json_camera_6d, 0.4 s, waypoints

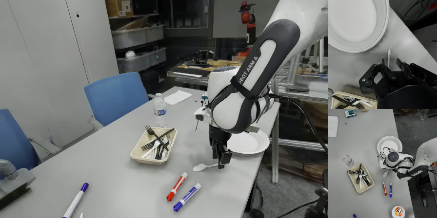R 201 191 681, 9 89 44, 14 43 -89, 50. Camera 514, -8 -90 -44
{"arm": {"position": [0.201, 0.191, 0.681], "rotation": [0.986, -0.142, 0.086, 0.140, 0.431, -0.891], "gripper": 0.050}}

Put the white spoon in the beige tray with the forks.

{"arm": {"position": [0.197, 0.203, 0.694], "rotation": [0.988, -0.133, 0.082, 0.133, 0.431, -0.893], "gripper": 0.050}}
